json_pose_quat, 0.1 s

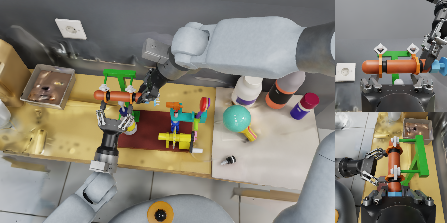R 519 -11 270, 14 48 -87, 96 -29 0, 32. L 551 51 251, 86 -38 34, -39 -92 -4, 77. Camera 84 -4 991, 45 -10 -89, -23 -97 0
{"right": {"position": [0.519, -0.011, 0.270], "rotation": [0.156, -0.775, -0.576, -0.207], "gripper": 0.032}, "left": {"position": [0.551, 0.051, 0.251], "rotation": [0.151, 0.561, -0.130, 0.804], "gripper": 0.077}}

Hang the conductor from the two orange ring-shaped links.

{"right": {"position": [0.520, -0.006, 0.270], "rotation": [0.156, -0.776, -0.574, -0.208], "gripper": 0.000}, "left": {"rotation": [0.152, 0.560, -0.129, 0.804]}}
